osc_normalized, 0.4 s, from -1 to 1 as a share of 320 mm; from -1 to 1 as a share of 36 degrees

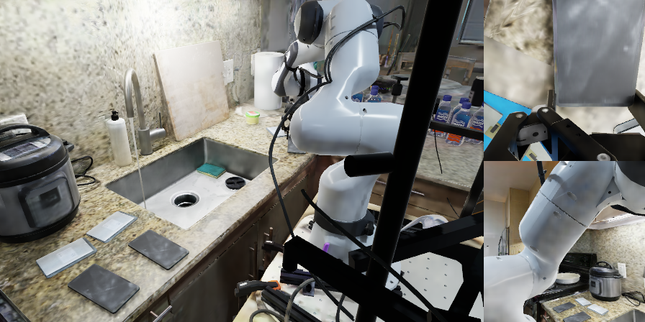R 315 -606 6, 0 0 -100, 94 34 0, 75. Camera -89 639 577, 42 -78 -47, -88 -48 0

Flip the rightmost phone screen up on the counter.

[-0.001, 0.000, 0.000, -0.006, -0.001, -0.003, -0.99]
